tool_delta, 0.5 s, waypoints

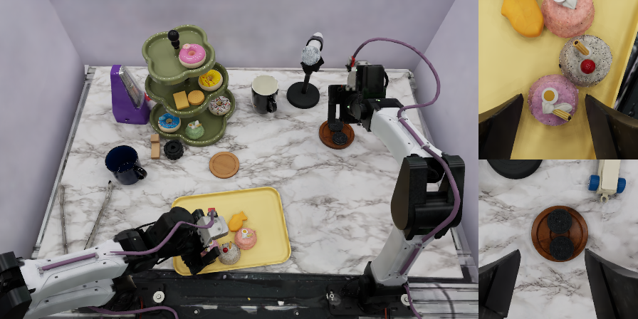R 297 823 639, -3 71 71, 100 0 4, 74. L -80 931 292, 67 68 31, 41 0 -91, 72. Camera 955, 0 86 51, 100 0 0

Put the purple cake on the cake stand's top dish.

R500500500500500500501 L501499500501500500450
